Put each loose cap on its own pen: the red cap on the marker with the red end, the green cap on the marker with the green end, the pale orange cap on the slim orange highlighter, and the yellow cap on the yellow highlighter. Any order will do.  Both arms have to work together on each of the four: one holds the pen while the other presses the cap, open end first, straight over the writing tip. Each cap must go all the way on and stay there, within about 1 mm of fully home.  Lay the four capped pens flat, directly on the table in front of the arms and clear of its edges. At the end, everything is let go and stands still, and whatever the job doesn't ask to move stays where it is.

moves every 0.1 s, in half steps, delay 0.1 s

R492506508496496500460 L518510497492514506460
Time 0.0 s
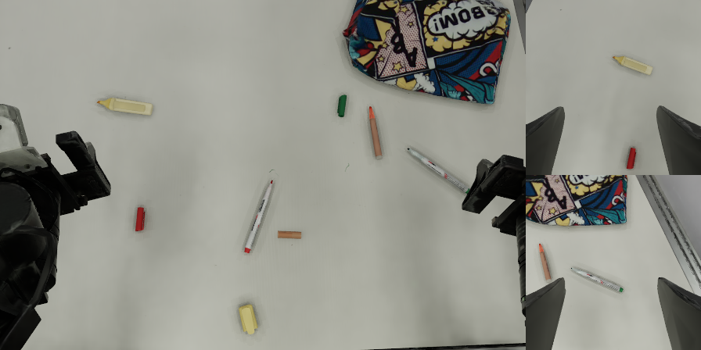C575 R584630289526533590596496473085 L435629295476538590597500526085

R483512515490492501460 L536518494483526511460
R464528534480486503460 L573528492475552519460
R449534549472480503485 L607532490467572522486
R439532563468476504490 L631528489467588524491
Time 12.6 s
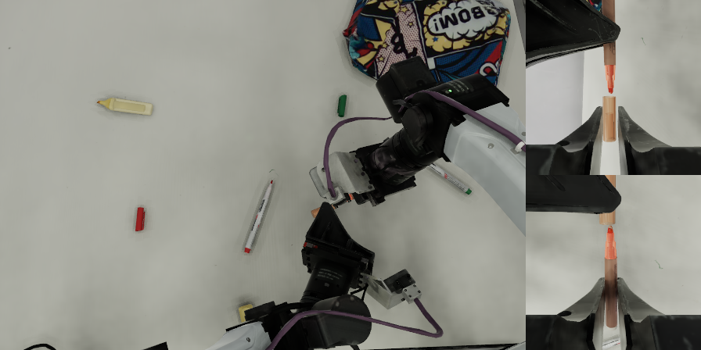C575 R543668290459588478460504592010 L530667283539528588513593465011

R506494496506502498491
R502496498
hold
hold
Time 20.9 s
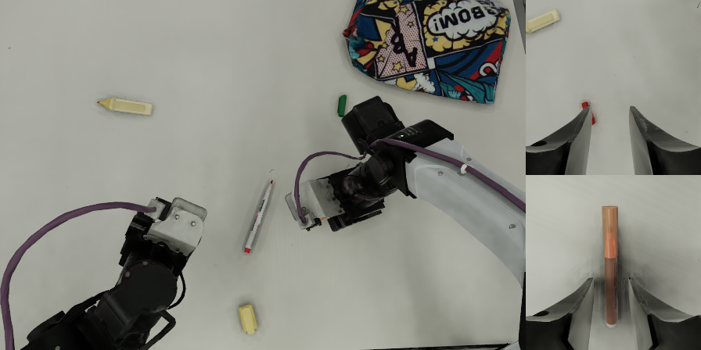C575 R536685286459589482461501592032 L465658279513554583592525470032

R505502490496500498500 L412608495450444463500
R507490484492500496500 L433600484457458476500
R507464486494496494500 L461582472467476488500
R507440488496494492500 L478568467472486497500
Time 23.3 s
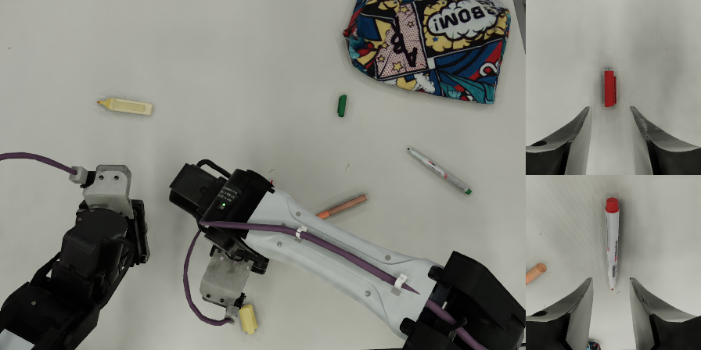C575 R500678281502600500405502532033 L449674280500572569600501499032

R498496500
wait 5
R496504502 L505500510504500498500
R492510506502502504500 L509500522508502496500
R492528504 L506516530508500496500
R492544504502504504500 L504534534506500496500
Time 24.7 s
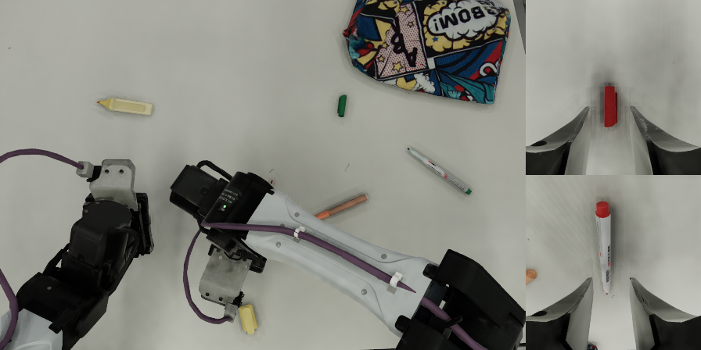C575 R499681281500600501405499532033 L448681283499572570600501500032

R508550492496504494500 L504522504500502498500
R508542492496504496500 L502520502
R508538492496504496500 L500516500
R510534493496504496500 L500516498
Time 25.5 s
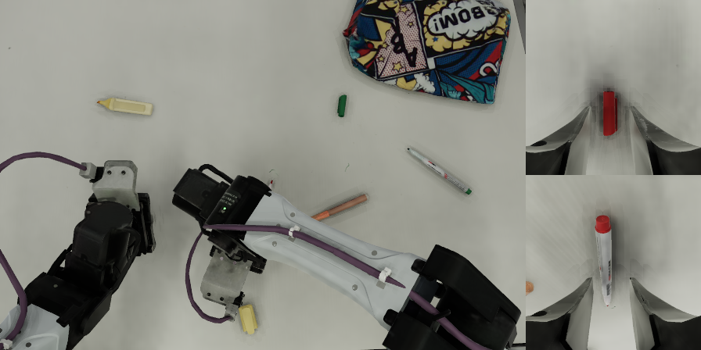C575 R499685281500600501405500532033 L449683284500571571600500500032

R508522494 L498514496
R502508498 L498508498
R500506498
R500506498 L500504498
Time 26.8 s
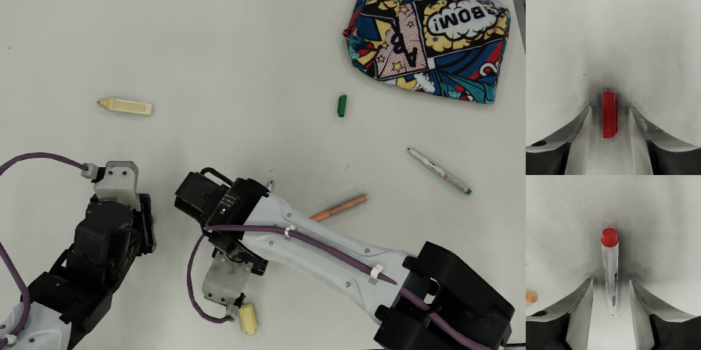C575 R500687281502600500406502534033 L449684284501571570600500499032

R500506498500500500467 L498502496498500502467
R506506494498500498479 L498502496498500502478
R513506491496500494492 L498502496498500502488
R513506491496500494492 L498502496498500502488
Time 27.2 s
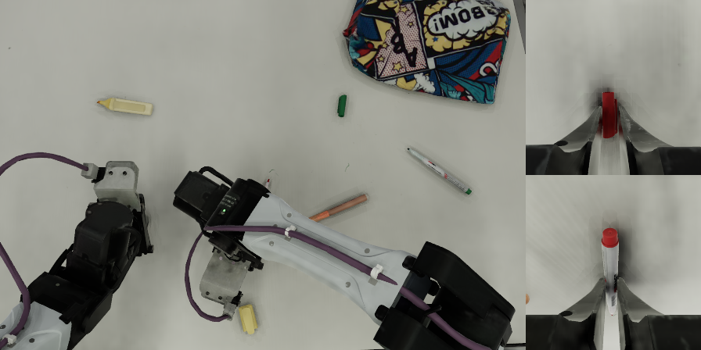C575 R499687282499600502406499534009 L449684284501571570600499499013

R515506491496500494492 L498502498498498502488
R519496487494500492492 L493498488492498504490
R525484483493500488492 L489494479488498505490
R527460487495510490492 L491466485492498504490
R529434489494522492492 L498440498498498502490
R540424500496548496492 L503436512
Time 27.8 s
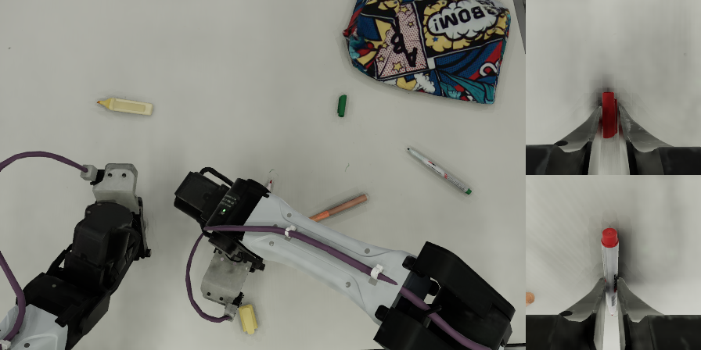C575 R501687280502600500407502536009 L447684281499575566600502499013

R543416516504572504492 L511434529512498495490
R549416525508590508492 L510450531514498495490
R560414531511604511492 L509462526512498495490
R567418530511610511492 L509462528514498495490
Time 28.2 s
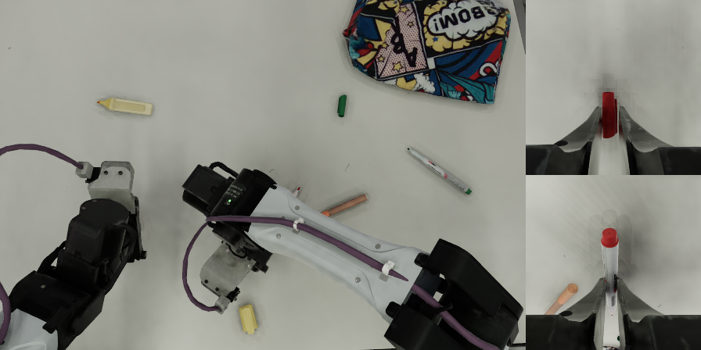C575 R509683280508600496422508562009 L447680280498577564600503499013

R569426522510610509492 L510460531516498495490
R573436514508610506492 L512460533516498493490
R574442510506612506492 L512458535518498493490
R574446508508612506492 L510460533516498493490
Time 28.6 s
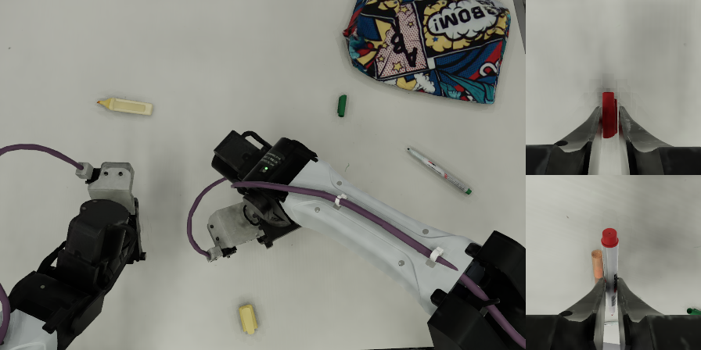C575 R520677283506600497463505593009 L447680280498577564600503499013

R570446508508612506492 L509470526514498495490
R566446505510612507492 L509482518508500494490
R564448507510610507492 L508494508
R562452505510610507492 L536494502497512490490
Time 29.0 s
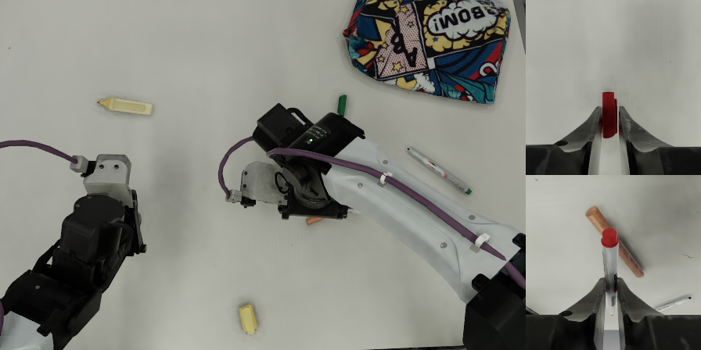C575 R533675284506600495516504599009 L448676283500573569600501500013

R562456507510610507492 L568490498491522482490
R560458507510612507492 L618478498485538471490
R560462507512610507492 L657476492480552465490
R558464509512610505492 L677482483472560462490
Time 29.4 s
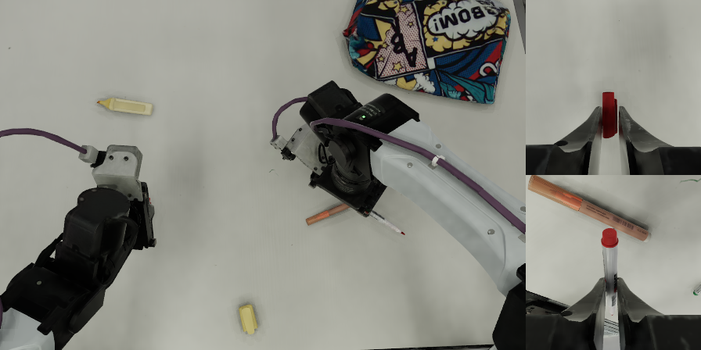C575 R544673284505600493564502577009 L458670286512571570599493490013

R556466511514610505492 L682488473470562462490
R553468517514610505492 L682492467466564462490
R553472519514610505492 L684496462466564462490
R553476523516610505492 L685502456464566462490
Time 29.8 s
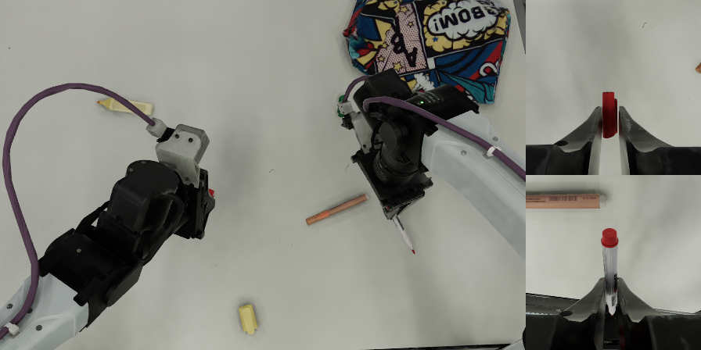C575 R555672283504600491594499533009 L484664288543571556590476463013

R553480525518610503492 L683506449462568464490
R553482525518610501492 L681512443460568464490
R553482529518608501492 L681514443460570462490
R554484533518608501492 L676520435460570464490
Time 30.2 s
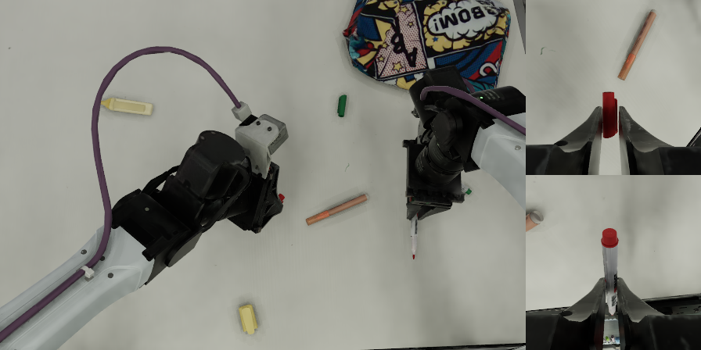C575 R565673283502600490598496480009 L511664286567568530570457443013

R558486533518610499492 L674526431458572464490
R560488533518610497492 L662530434460566468490
R560488533518610497492 L651534440461560472490
R556486531518598497492 L615530454469546482490
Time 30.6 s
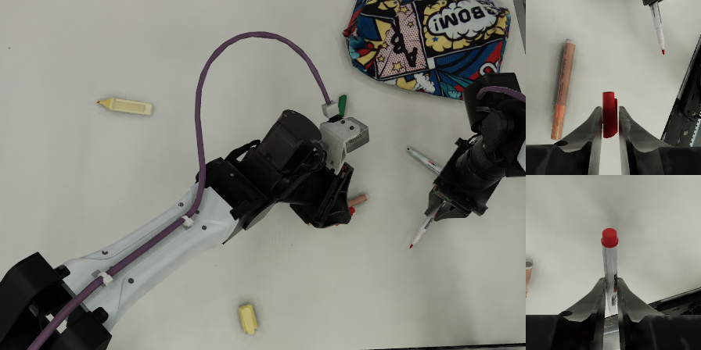C575 R574675284499600490574494433009 L539667282581558499543439433013

R553486529518588495492 L586526464475532489490
R529482524516562497492 L548518470480520495490
R509480520516540497492 L527514475484514499490
R495476520516520497492 L509518472484512501490
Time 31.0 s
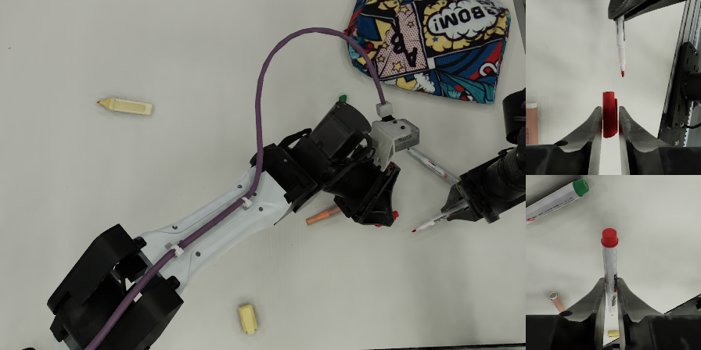C575 R581677283497600491541493409009 L554668282585552486529434431013

R491476520516510497492 L504522470484510503490
R495474522516504497492 L498530466482510505490
R497474522516500497492 L496532466482510505490
R499474522514500497492 L496532468482510505490
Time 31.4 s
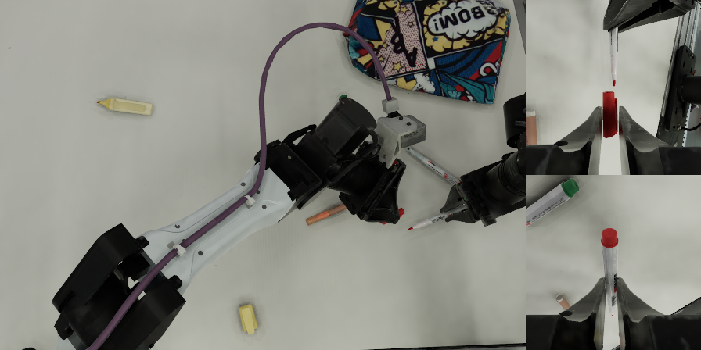C575 R580677283497600492535493406009 L555667282585551486528434430013

R499476522514498497492 L496530468482510505490
R499474522514498497492 L495526472484508505490
R501474522514498497492 L497516478490506503490
R501476520514498499492 L499502488
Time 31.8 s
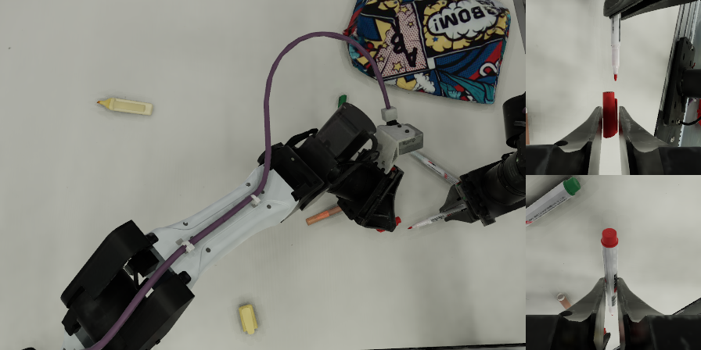C575 R580676283498600493535494406009 L554671279583552480528430434013

R503482518510500499492 L500494498
R503490516506500498492 L500494502
R501496512 L500494504
R501496512 L500496506
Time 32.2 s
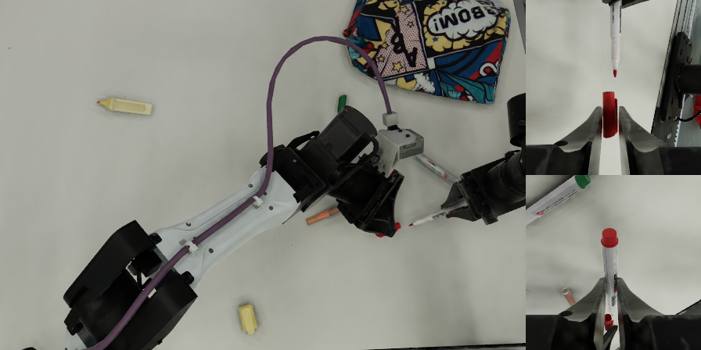C575 R580674284498600497535498406009 L555672278583552478527429435013

R501498510 L500496506
R502500506 L500496506
L500496504
R502506498 L500496504
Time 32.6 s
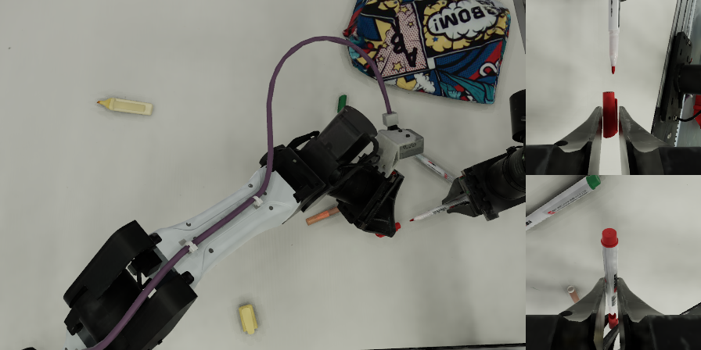C575 R580673286498600499535500406009 L555672278583552478527429435013

R500506498 L500496504
R500506498 L500496504
R502506498 L500496504
R502504498 L500496504
L500496504
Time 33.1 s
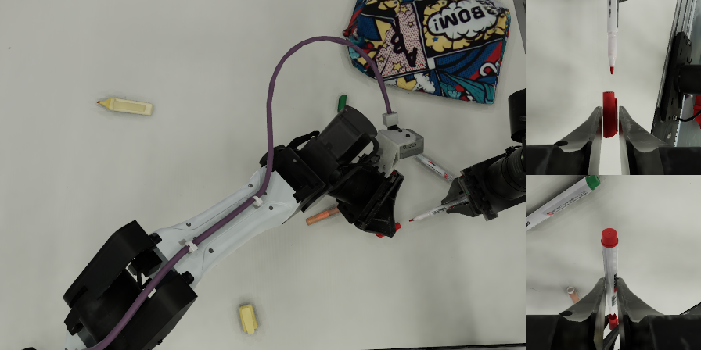C575 R580674286498600498535499406009 L555672278583552478527429435013

L500496504
L502496502
L502496502
R498502498 L502496502
R494502498500500502492 L500496504
R488504495498500504492 L500496504
R482508495498500506492 L500496502
R480508493498500506492
R480508493498500508492
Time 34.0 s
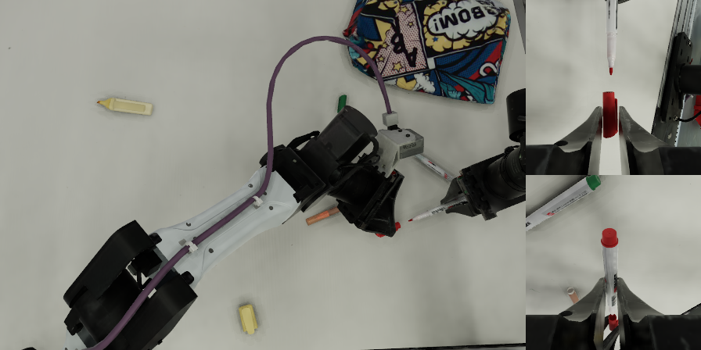C575 R580674286499600498535499406009 L555672278583552478527429435013

R484508491498500508492 L502496500
R486508491496500506492
R489508489496500506492
R489508487496500506492
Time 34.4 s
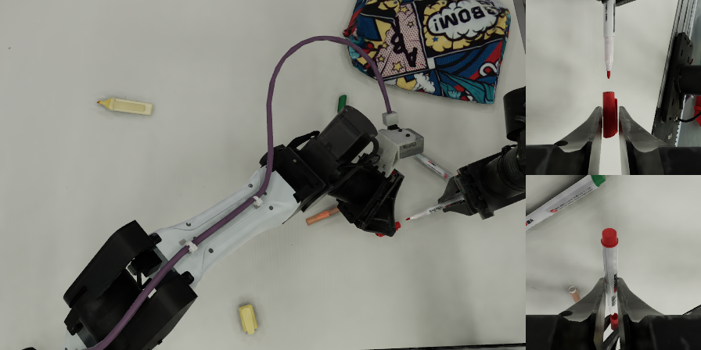C575 R579674287498600499535500406009 L555672278583552478527429435013

R489506489496500506492
R491506489496502504492
R493506490
R495506490
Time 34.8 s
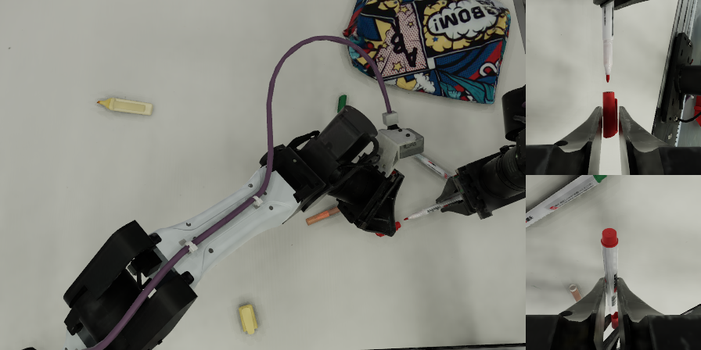C575 R578674287497600498535500406009 L555672278583552478527429435013

R499506490
R500502494
hold
hold
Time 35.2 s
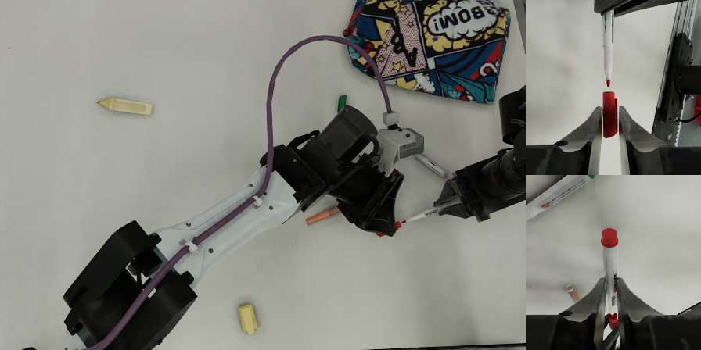C575 R577675285496600497535499406009 L555672278583552478527429435013

hold
R498500500500498500492
R494500500500496500492
R486500497500492500492
R480500497500490500492
R478500495500494500492
R480500491
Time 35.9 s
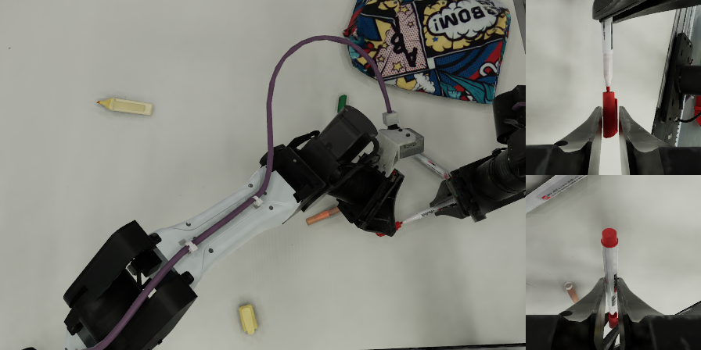C575 R575675285496600497537499407009 L555672278583552478527429435013

R481500489500502504492 L502496502
R480496491500506506492 L504496502502500496490
R478494491500506506492 L508494504
R477492489502506506492 L510490505504500494490
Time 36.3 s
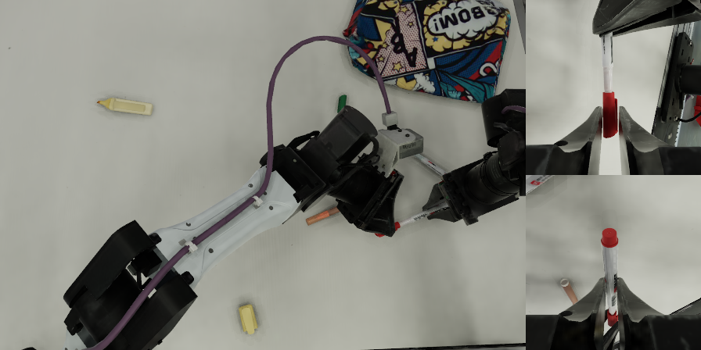C575 R572676284494600495537498407009 L554672278582552478528429435013

R473490487500502508492 L514486509508500492490
R473488485500502508492 L517482511511500489490
R473486483497500510492 L521476515513500487490
R467486476495498510492 L525472519515500485490
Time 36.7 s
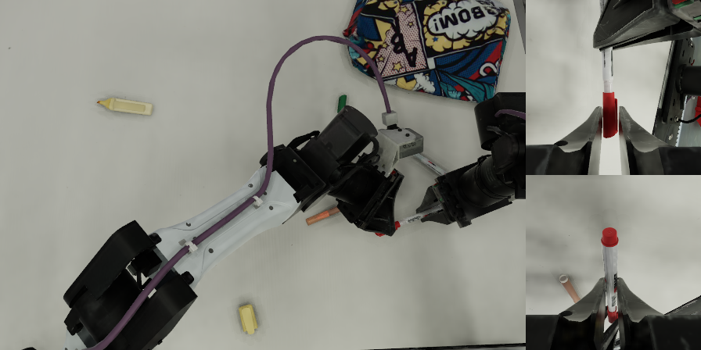C575 R570676283492600494535497406009 L554672278582552479528430435013

R463486474495498512492 L527470521517500483490
R461486474495498512492 L527466521517500483490
R461486474495498512492 L527468521517500483490
R463488474495498510492 L525468521515500483490
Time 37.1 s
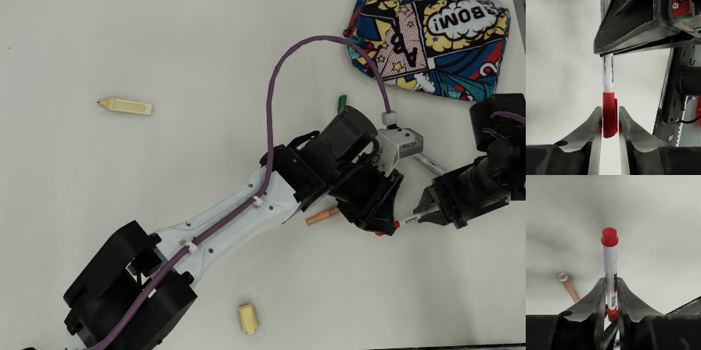C575 R569676282493600495535497406009 L554672278582553479529430435013

R465488476495498510492 L523470519515500485490
R467488478498498508492 L521472519513500485490
R483490485500500504492 L517476513511500489490
R490492491502500502492 L512482509507500490490
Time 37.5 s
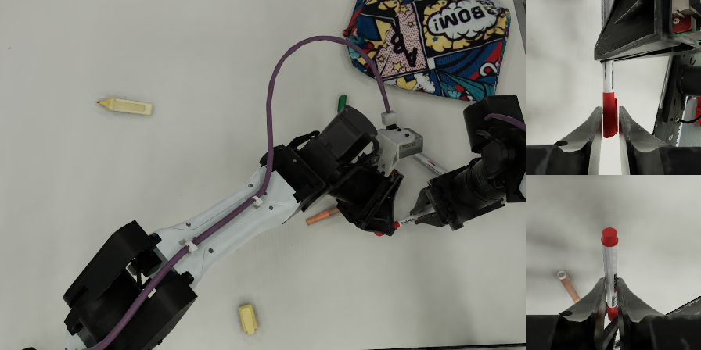C575 R567676282494600495535497406009 L554672278582553479529430435013

R490492491 L514482509507500490490
R490492491 L514482509507500490490
R491492489 L513482511509502490490
R491492487 L513482511509500490490
R491492489 L513482511509500490490
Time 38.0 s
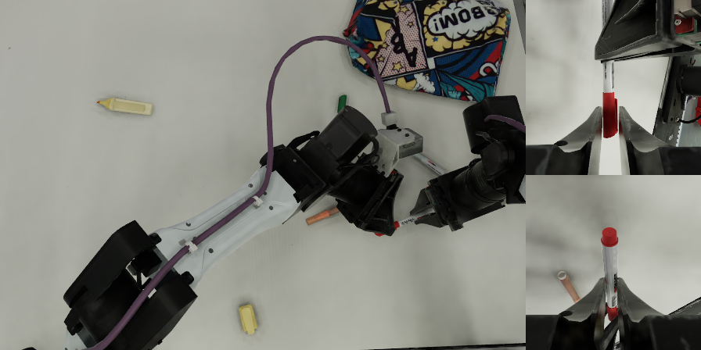C575 R567676282494600495535498406009 L554672278582553479529430435013

R490492491 L514482509507500490490
R490492491 L512482509507500490490
R488496491 L512484509507500490490
R488496491496498506492 L510486509506500492490
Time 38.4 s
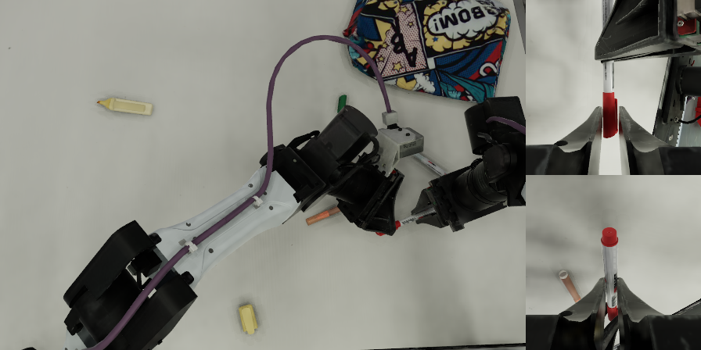C575 R568675282495600497535499406009 L555672278583552479528430435013

R486498491496498506492 L508486508506500492490
R486498491496498506492 L508488506506500494490
R486498491496498506492 L508488506506500494490
R486498491496498506492 L508488508506500494490
R486498491496498506492 L508488508506500494490
R486498491496498506492 L508488508506500494490
R488498491496498506492 L508488506506500494490
R488498491496498506492 L508488506506500494490
R488498491496498506492 L508488506506500494490
R486498491496498506492 L508488508506500494490
R494500496498498502492 L504494502502500496490
R502500500500500500492 L498498498498500500490
L498498498498500500523
L498498498500500498523
L498498498498500498521
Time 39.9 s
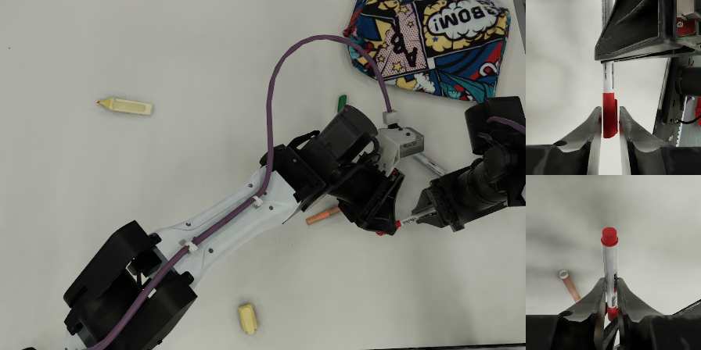C575 R567675281494600497535499406009 L556671279584551480526430433023

R515502511502502494492 L489510489492502508500
R525504517507504490492 L479526481485502515500
R523504517507502488492 L475536477483502519500
R521504517507502490492 L471542474481502519500
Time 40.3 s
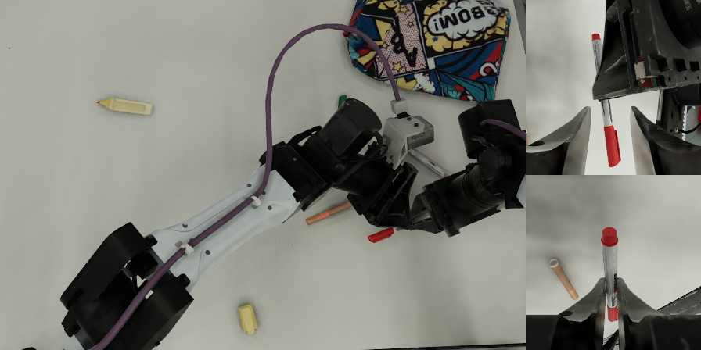C575 R564675279491599494537497407009 L558666282588545483521433429034

R517502517506502492492 L467540474481502519500
R513500517506502494492 L467536476481504519500
R509514522508502496492 L455520486483502519500
R505526528512500497492 L444504497483502517500
